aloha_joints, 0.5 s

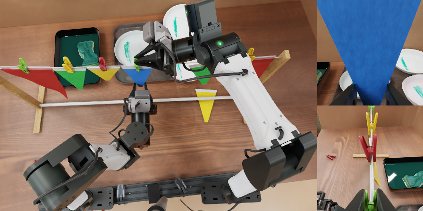R joints 20 100 98 -43 -62 -43, 348 29 342, 1 95 -33, 100 -1 0, 12. L joints -51 103 27 78 -50 4, 341 39 189, 100 -1 2, -1 -100 -3, 29. Camera 50 -6 853, 32 -2 -95, -5 -100 0
[-0.884, 1.789, 0.468, 1.357, -0.875, 0.074, 0.30, 0.342, 1.752, 1.705, -0.759, -1.086, -0.754, 0.13]

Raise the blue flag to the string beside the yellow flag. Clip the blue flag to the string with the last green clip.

[-0.884, 1.789, 0.468, 1.357, -0.875, 0.074, 0.15, 0.341, 1.755, 1.711, -0.767, -1.090, -0.756, 0.51]
